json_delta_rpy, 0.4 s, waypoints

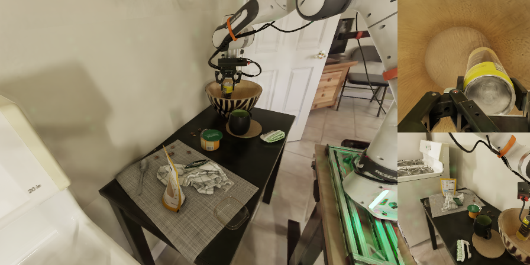R 588 -405 157, 1 -1 -100, 94 35 1, 59. Camera 306 577 549, 36 -75 -55, -91 -40 -5

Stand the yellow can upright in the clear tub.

{"arm": {"position": {"x": -23.0, "y": 51.1, "z": 151.3}, "rotation": {"roll": 0.8, "pitch": 1.0, "yaw": 10.9}, "grip": 0.22}}
